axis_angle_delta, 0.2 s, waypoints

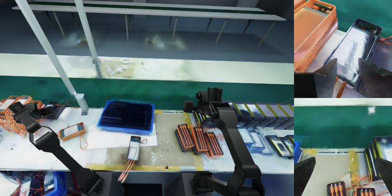R 354 -267 277, 75 2 -66, 0 -100 -2, 86. L 422 768 61, 69 30 -66, 42 -91 2, 31. Camera -102 30 815, 68 -2 -73, 1 -100 3

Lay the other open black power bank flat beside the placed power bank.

right position: 0.0 0.0 0.0
left position: 0.3 0.2 -1.4; rotation: 0.12 -0.53 0.84 0.4; gripper: 2.9
